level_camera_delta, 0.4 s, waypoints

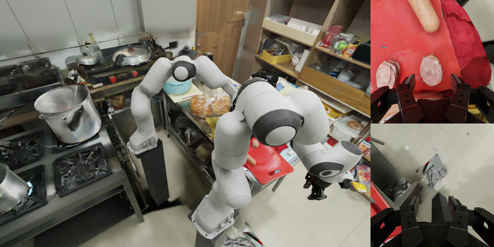R 593 819 413, 0 100 0, -14 0 -99, 48. L 394 891 815, 0 100 0, -100 0 -5, 58. Camera 976, 0 67 74, 100 0 0

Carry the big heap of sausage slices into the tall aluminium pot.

R500500501500500500500 L504555500499498500499
